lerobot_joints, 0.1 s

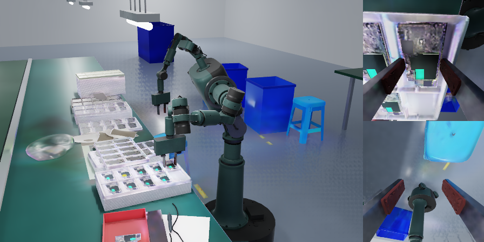R joints 74 25 77 108 105 -28 -113, 414 -614 44, -2 8 -100, -80 -60 -4, 55. L joints -47 51 32 -138 -84 64 -21, 463 293 79, 1 -2 -100, -97 -26 0, 49. Base. Head 11 62. Camera 641 1836 871, -14 -93 -34, -99 15 0
{"right_j1.pos": 74.0, "right_j2.pos": 25.1, "right_j3.pos": 77.1, "right_j4.pos": 107.8, "right_j5.pos": 104.5, "right_j6.pos": -27.5, "right_j7.pos": -113.0, "right_grip.pos": 64, "left_j1.pos": -47.1, "left_j2.pos": 51.2, "left_j3.pos": 32.3, "left_j4.pos": -137.8, "left_j5.pos": -84.1, "left_j6.pos": 64.4, "left_j7.pos": -21.3, "left_grip.pos": 57, "forward.pos": 0.0, "left.pos": 0.0, "turn_left.pos": 0.0, "pan.pos": 11.0, "tilt.pos": 62.0}

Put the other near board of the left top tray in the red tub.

{"right_j1.pos": 74.0, "right_j2.pos": 25.1, "right_j3.pos": 77.1, "right_j4.pos": 107.8, "right_j5.pos": 104.5, "right_j6.pos": -27.5, "right_j7.pos": -113.0, "right_grip.pos": 62, "left_j1.pos": -47.1, "left_j2.pos": 51.3, "left_j3.pos": 32.3, "left_j4.pos": -137.9, "left_j5.pos": -83.9, "left_j6.pos": 64.4, "left_j7.pos": -21.7, "left_grip.pos": 8, "forward.pos": 0.0, "left.pos": 0.0, "turn_left.pos": 0.0, "pan.pos": 10.9, "tilt.pos": 61.9}
